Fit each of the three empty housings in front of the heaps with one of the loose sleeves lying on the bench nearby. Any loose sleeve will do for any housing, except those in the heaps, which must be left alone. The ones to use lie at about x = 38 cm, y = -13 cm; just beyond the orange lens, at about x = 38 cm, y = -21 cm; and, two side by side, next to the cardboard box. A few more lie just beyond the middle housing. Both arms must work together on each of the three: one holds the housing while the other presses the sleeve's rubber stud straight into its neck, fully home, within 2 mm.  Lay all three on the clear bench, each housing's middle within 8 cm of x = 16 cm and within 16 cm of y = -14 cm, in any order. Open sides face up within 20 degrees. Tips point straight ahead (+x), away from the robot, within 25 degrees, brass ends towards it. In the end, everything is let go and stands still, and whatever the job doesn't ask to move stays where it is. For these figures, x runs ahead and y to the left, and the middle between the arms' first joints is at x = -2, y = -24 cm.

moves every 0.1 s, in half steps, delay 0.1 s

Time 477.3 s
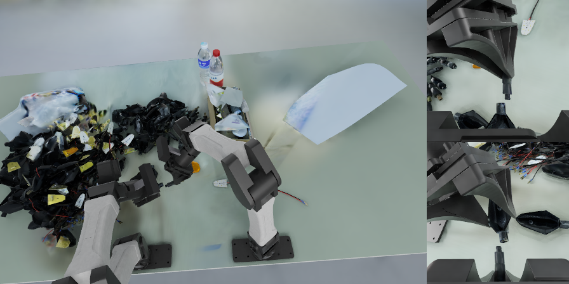C558 R461695329437568463472525593014 L443696324553572545539526412046

R493496511507500503490 L502500496
R494496509505500504490 L504500495
R494494506 L504500495
R497496502 L506500494
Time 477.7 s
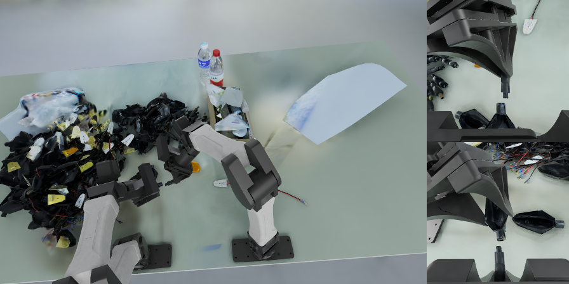C558 R461695330436569465473523593014 L442696324552572546540526412046

R497496502 L506500494
R497496502 L506500494
R497496502 L506500494
R497496502 L506500494
R497496502 L506500494
R497496502 L506500494
R497496502 L506500494
R497496502 L506500494
R497496502 L506500494
R497496502 L507500496
R498496501 L507500496
R498498501 L503500498499500498490
R500502500500500500490 L500500500
R503502501
R507500503
R513502499 L500500504
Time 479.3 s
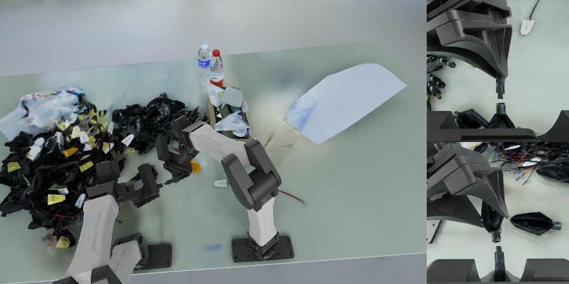C558 R460695331435568466472520594014 L443696323553573544540524412046

R521502496 L502498508
R523502495495500496490 L501498506
R525502494495500496490 L501498506
R524502493494500494490 L501500506
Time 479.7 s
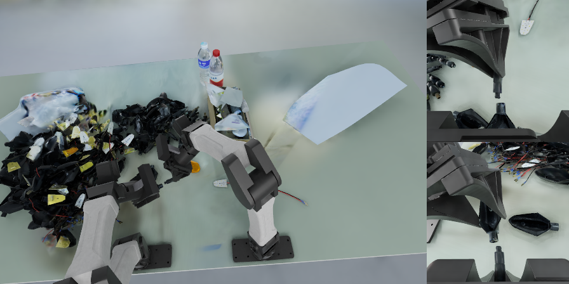C558 R460695332435568467472519594014 L443696323553572544540524412046

R522502489492500495490 L499500510
R526504482489500490490 L486502516505498509490
R531508478487500489490 L483502518505496509490
R535510476485502488490 L483502518505496509490
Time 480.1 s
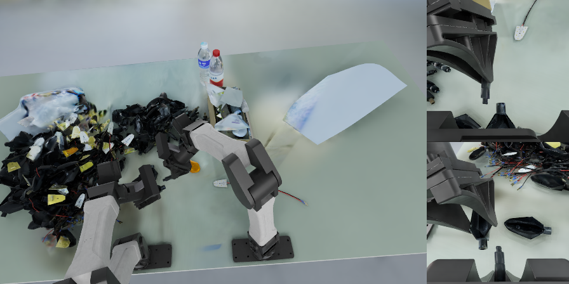C558 R459694334433567468470515594014 L445696322557571542539522410046

R534510475485502488490 L483502518505496509490
R532510471484502486490 L483502515505496509490
R527510467484500486490 L486504511502496508490
R523510469485500488490 L491504505
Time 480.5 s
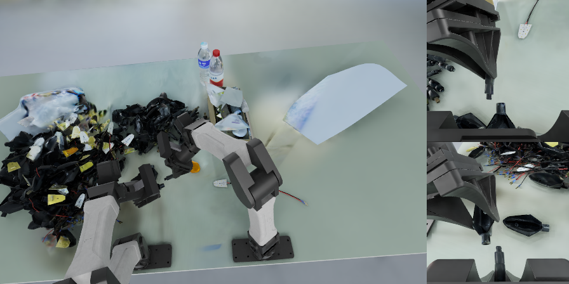C558 R460694334433567468471516594014 L444695323554571544539525411046

R519508474489500490490 L496504500
R515508482493500493490 L501504497
R510506489495500496490 L502502496
R506504494 L502502496
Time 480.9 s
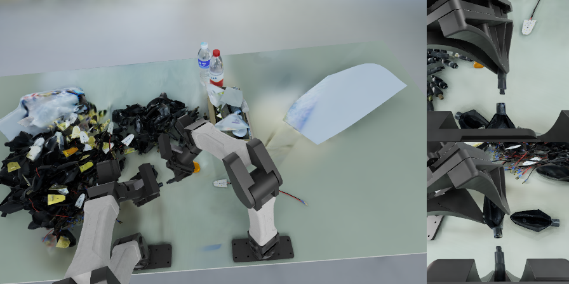C558 R463695331436568464472523593014 L443695324552572545540526412046

L502502496
L502502496
L502502496
R498500504 L502502496
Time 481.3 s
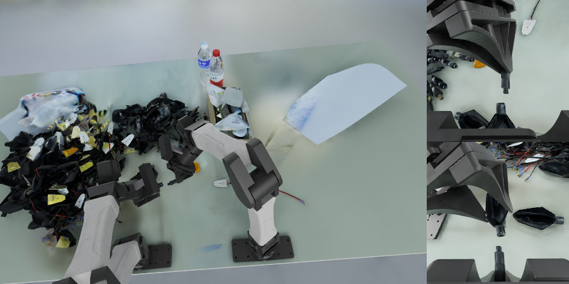C558 R463695330436568464472523593014 L443696324552572545540526412046

R498500504 L502502496
R498500504 L502502496
R498500504 L502502496
R498500504 L502502496
R498500504 L502502496
R498498504
R498498504
R498498504
R498500504
R498500504
R498500504
R497500507
R497498507
R495498508500502500490
R495496510
R495496510501504502490
R493496511
R495496510
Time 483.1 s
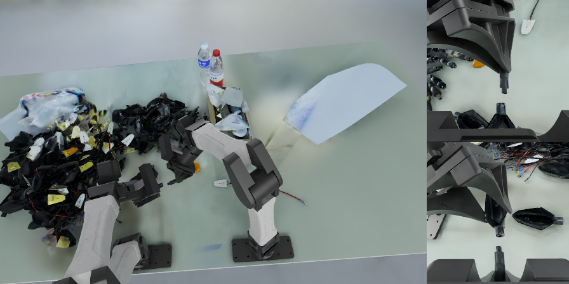C558 R463695331436568464472523593014 L443696324552573545540526412046

R495496508
R497496507
R497496507
R497496507
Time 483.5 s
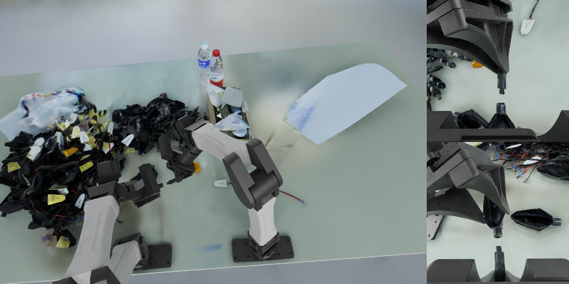C558 R462695331436568465472522594014 L443696324552573545540525412046

R499496505
R496496505
R496496505
R496496505
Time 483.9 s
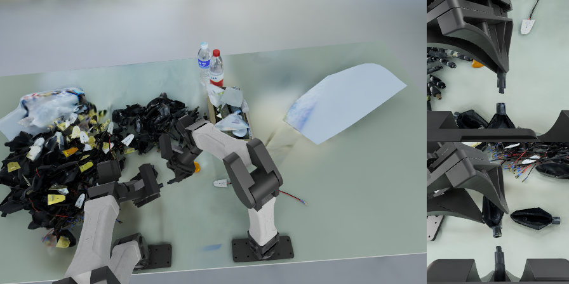C558 R463695331435568465474523594014 L443696324552573545540525412046

R497498502
hold
hold
hold
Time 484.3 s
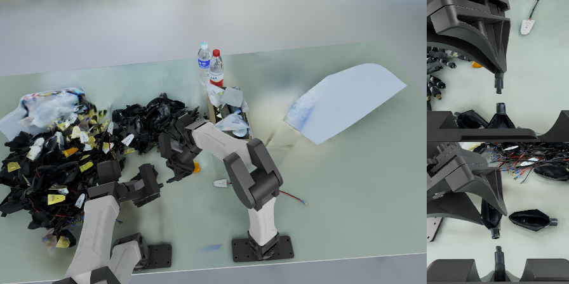C558 R462694332435568466474522594014 L443696324553572545540525412046

R501504497
R501504495
R500504493
R501504490
R501504490
R500506488
R503506489
